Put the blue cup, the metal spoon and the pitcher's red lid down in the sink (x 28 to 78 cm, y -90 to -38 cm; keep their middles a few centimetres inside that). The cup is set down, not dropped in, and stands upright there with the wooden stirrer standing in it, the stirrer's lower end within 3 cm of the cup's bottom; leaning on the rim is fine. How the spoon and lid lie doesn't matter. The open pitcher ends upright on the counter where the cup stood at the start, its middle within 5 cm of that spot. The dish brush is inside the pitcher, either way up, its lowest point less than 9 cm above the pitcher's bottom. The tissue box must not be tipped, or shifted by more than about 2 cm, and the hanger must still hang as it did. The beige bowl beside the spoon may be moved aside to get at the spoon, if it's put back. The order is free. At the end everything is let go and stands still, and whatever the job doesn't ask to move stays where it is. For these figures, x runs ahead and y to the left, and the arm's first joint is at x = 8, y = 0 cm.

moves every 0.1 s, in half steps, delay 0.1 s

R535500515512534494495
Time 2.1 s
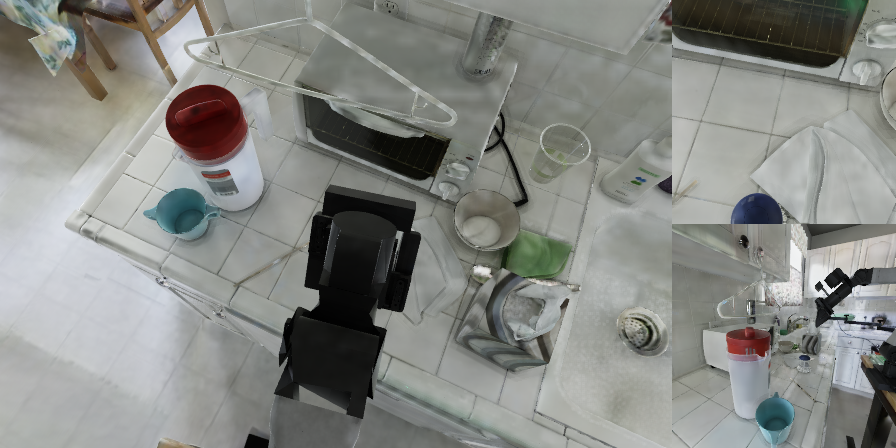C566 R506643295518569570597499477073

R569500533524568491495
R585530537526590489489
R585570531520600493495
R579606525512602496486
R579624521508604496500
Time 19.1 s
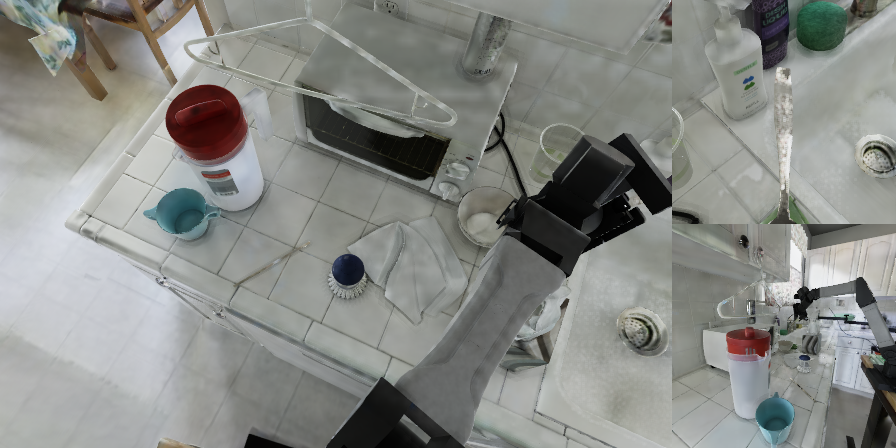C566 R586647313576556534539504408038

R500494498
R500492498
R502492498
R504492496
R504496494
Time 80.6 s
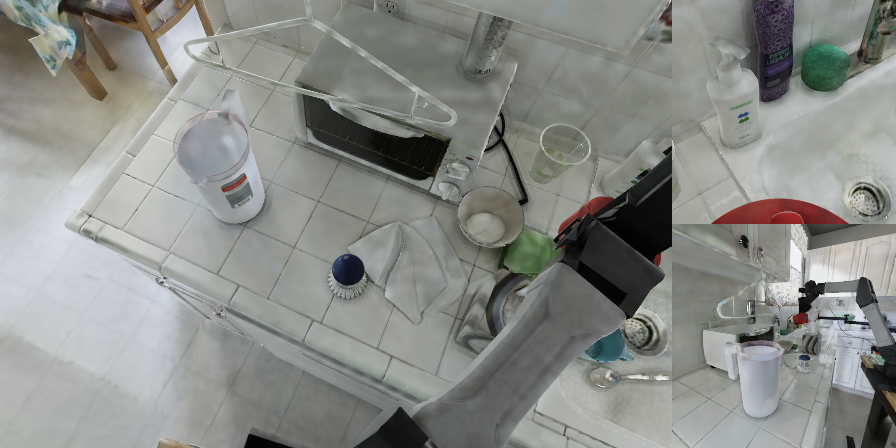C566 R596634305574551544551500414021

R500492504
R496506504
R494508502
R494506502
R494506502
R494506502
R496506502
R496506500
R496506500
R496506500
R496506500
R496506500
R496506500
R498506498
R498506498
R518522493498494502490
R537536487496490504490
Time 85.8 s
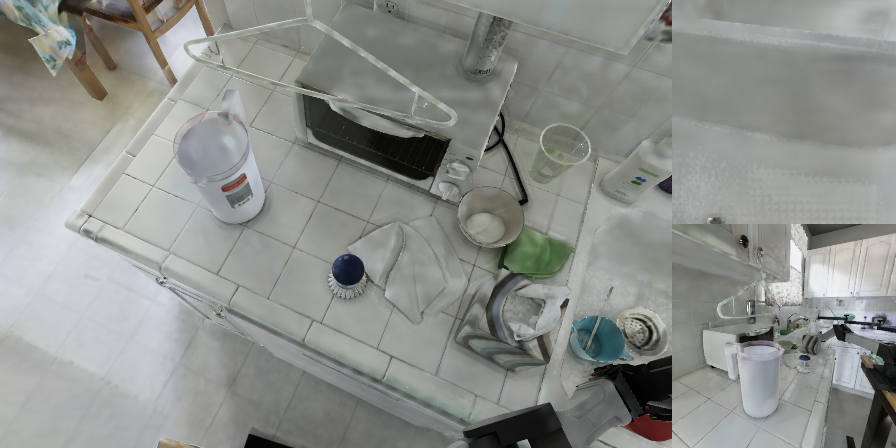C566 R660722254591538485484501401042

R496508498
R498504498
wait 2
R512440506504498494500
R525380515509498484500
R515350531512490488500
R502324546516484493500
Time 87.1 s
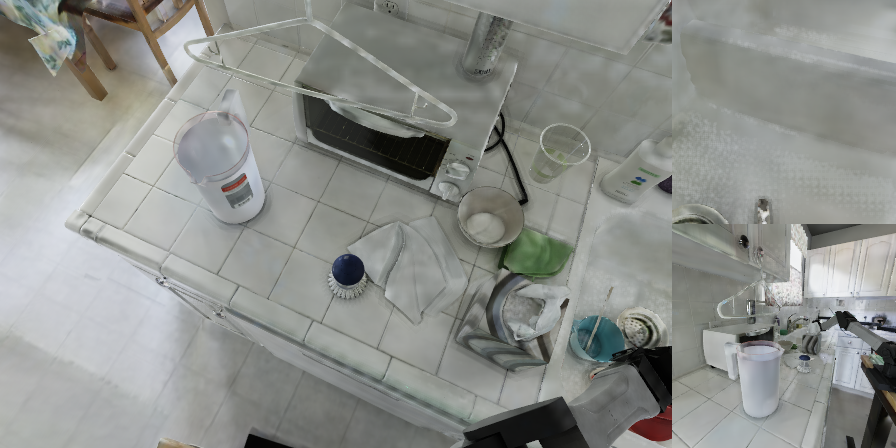C566 R649701265587549499498501400042

R371388579497454524500
R391354566500458510500
R404328556502462502500
R404322554502466498500
R396330554502468500500
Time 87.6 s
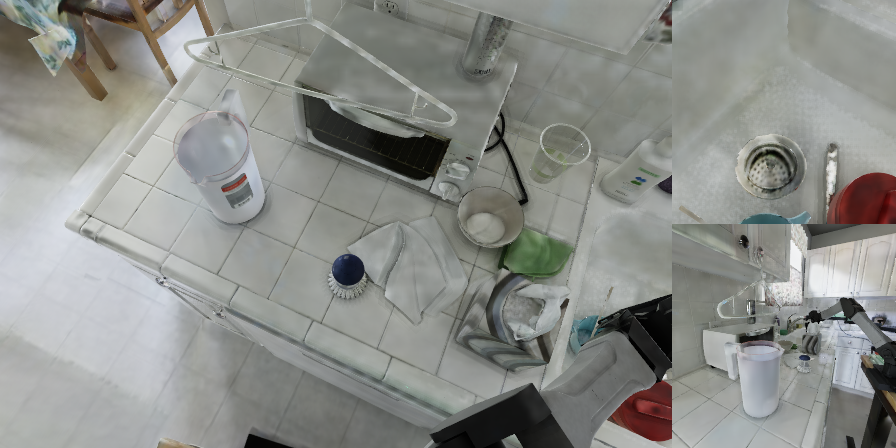C566 R629682280579559518522500403042

R378352551500472506500
R366370547496476512500
R352390540493482520500
R345396536493486524500
R341392534493488522500
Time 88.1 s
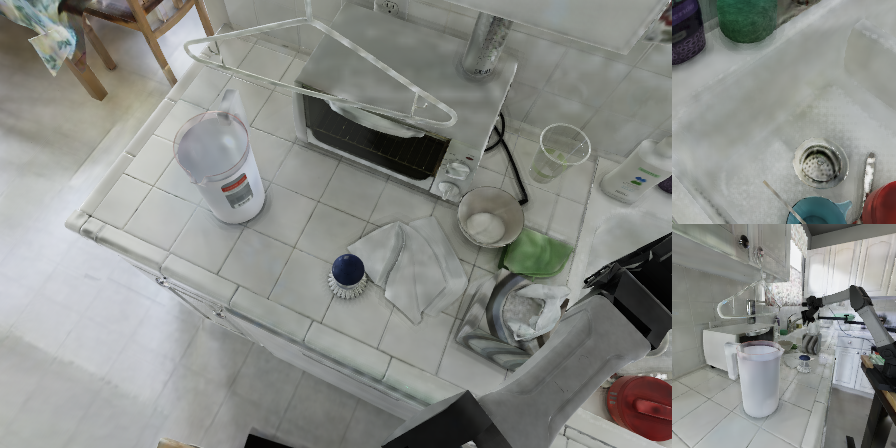C566 R609658293574561529538499407042

R339386528493492520500
R363392517495496516500
R390404504498498512500
R429434481500502508500
R457462468498506508500
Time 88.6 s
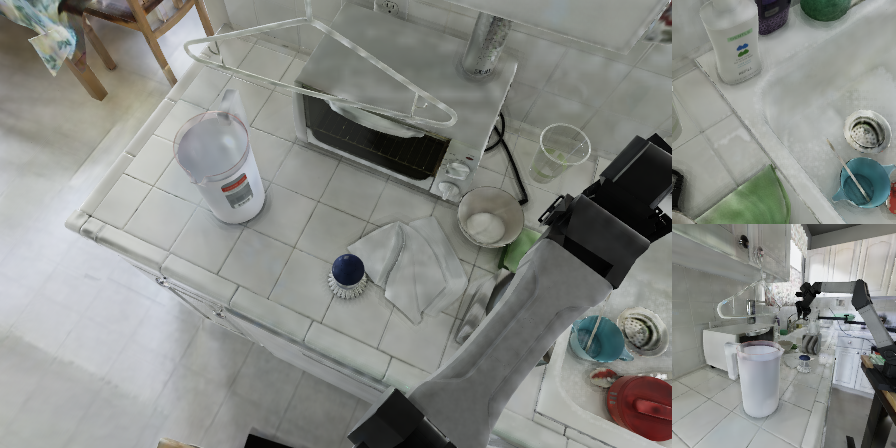C566 R584641306565568535548499412042

R477476463498508506500
R483472469502506504500
R489466478504506500500
R491464480506506498500
R493462482506504498500
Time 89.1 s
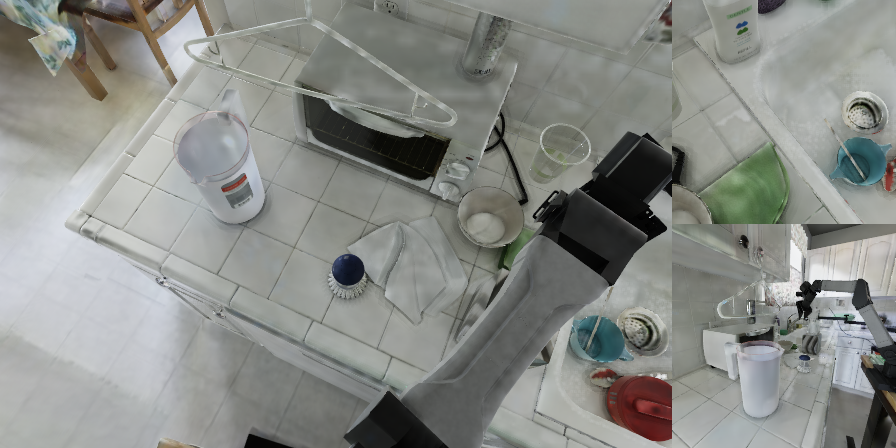C566 R582643303562572531547498412042

R497464486506504496500
R498474492504502496500
R500490498
R500504502
R502510504
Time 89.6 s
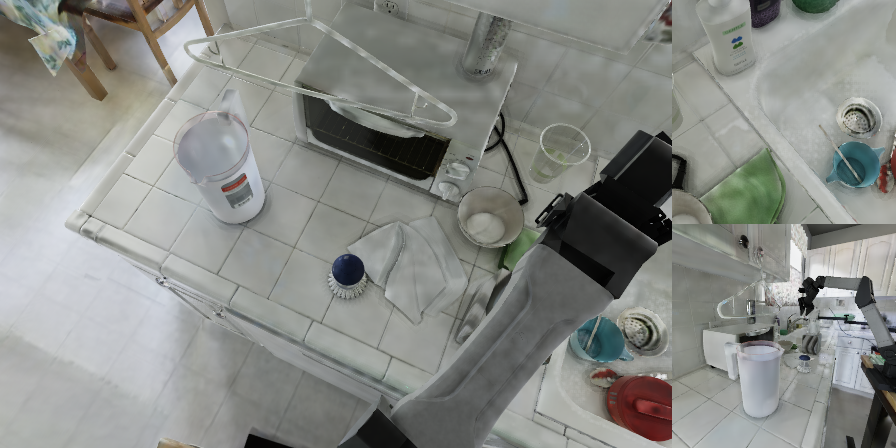C566 R581637301564569532545500411042

R502510504
R502510504
R502510504
R502510504
R502510504
R502508504
R502508504
R502508504
R502508502
R502508502
R502508502
R502508502
R502508502
R470474509508492494500
R439442516514484489500
R391452524512474490500
R352446538514464493500
R334454548514458493500
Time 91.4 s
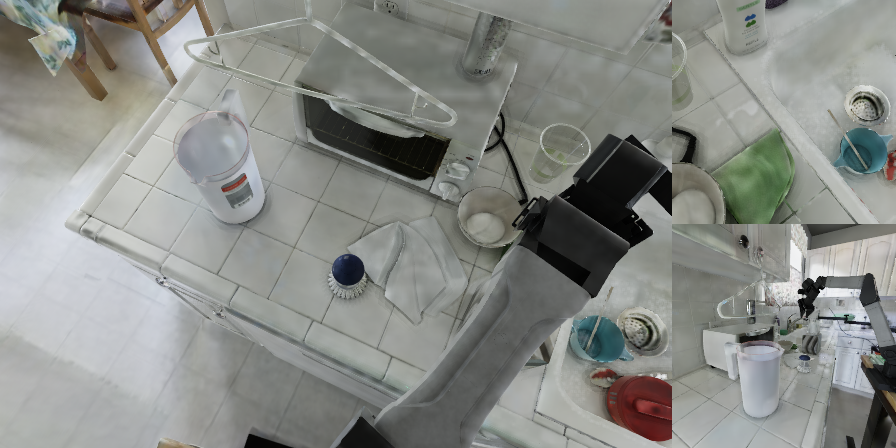C566 R572639302561571535550499413042

R332470550512456496500
R338488550508456500500
R340498548506458502500
R338496550508458502500
R334488550508458502500
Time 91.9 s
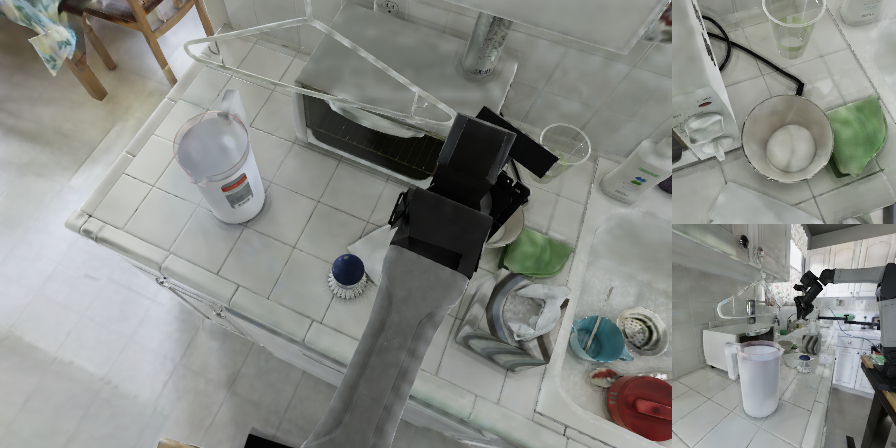C566 R535640313547572550574498433042

R330476552512456502500
R328468552514458503500
R326468549514458505500
R326468551512458506500
R330466558512458506500
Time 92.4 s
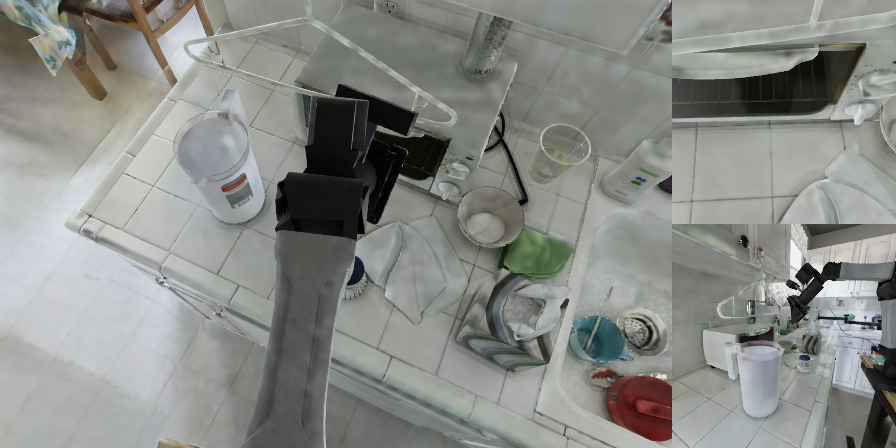C566 R503640323531573562590499457042

R331472564508458506500
R334488560502458506500
R336500554498460506500
R367504537496468506500
R397500522496474506500
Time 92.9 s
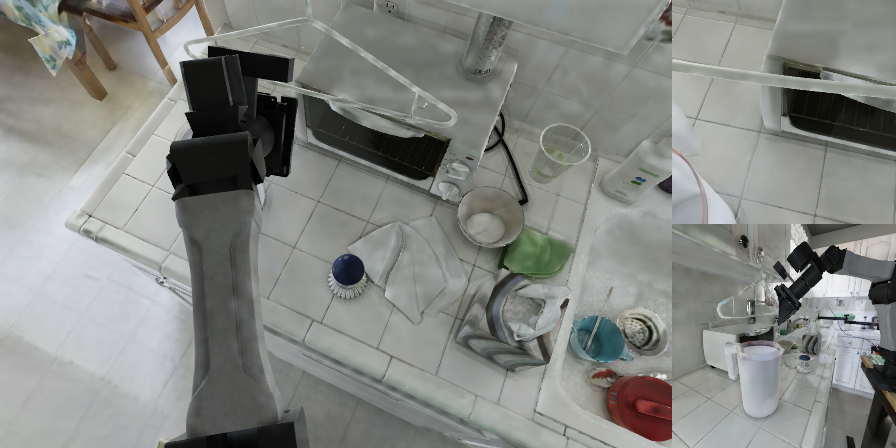C566 R470636338512568572598502482042

R444498504494484506500
R474496493494490504500
R492498488494494504500
R495502486494496504500
R494502488496496502500
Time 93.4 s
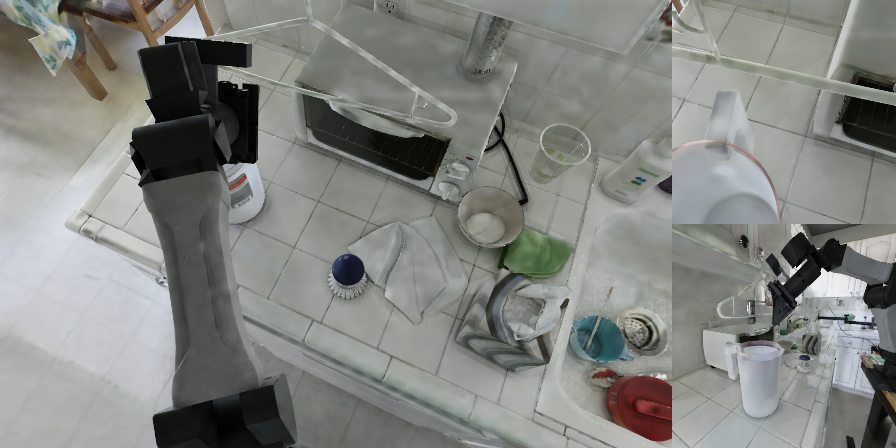C566 R460636341505569573599503490042

R494500490496496502500
R494500492
R494498492
R496496496
R498494500
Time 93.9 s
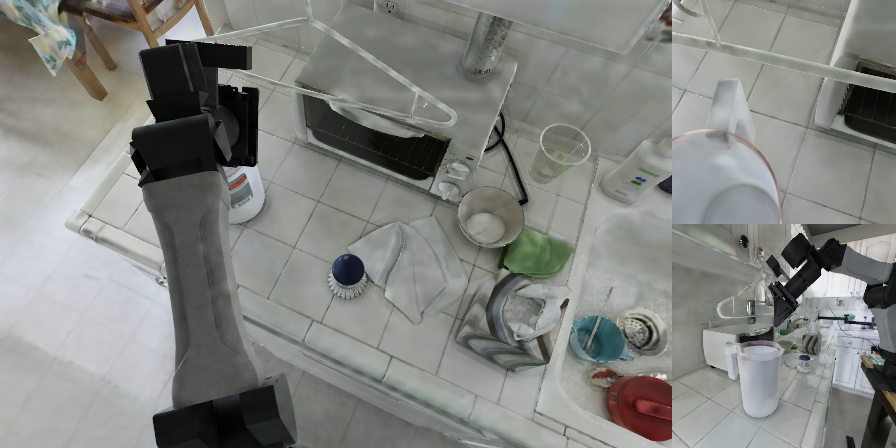C566 R460637340504570571600503491042

R498494500
R498494502
hold
R502496502
R502496502
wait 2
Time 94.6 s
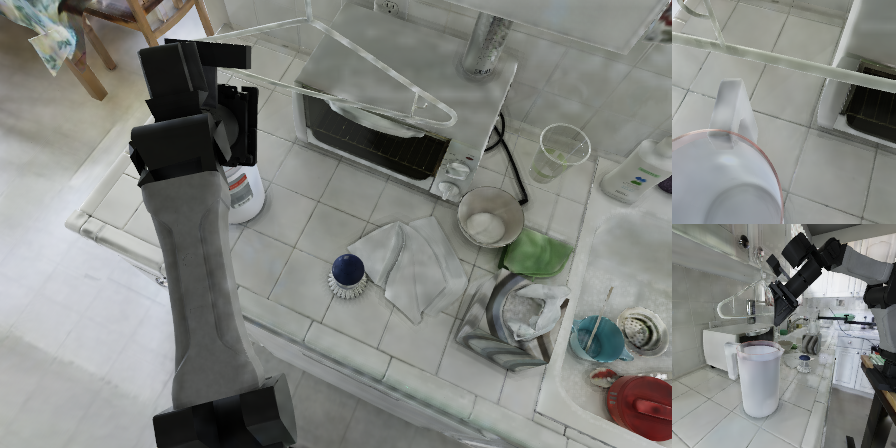C566 R459636340504570571600504491042

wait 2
R499512524504498502500
R496524546508498502500
R498542562508498502500
R499560574508500502500
R503570568
R504570558504500500500
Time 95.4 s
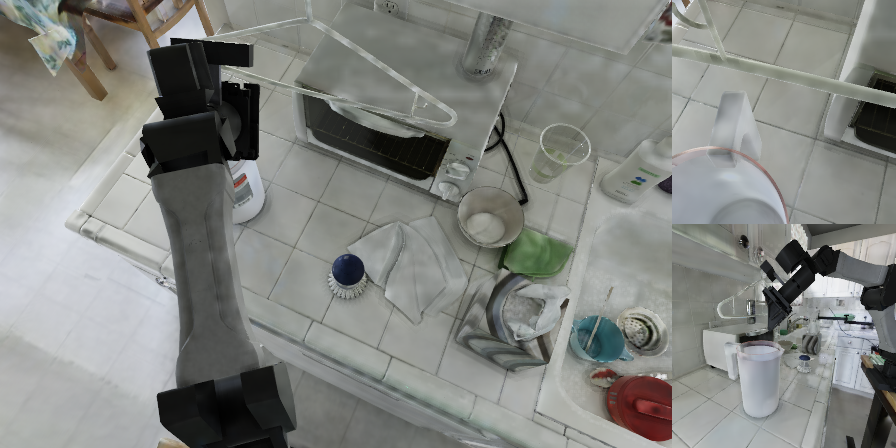C566 R459641346503569572600504492042

R502566546
R500566540500500500500
R503568528
R505570520496500500500
R505556514
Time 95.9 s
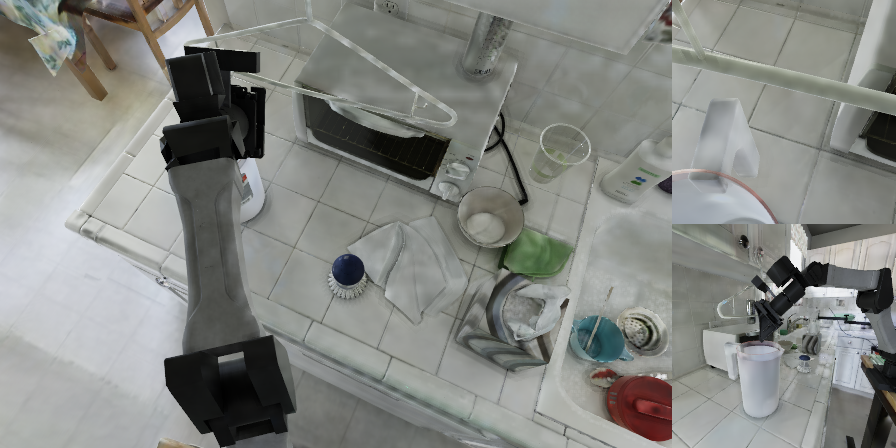C566 R459651352503569573600504492042

R505536514
R503524514
R504524512
R504524510
R506526510
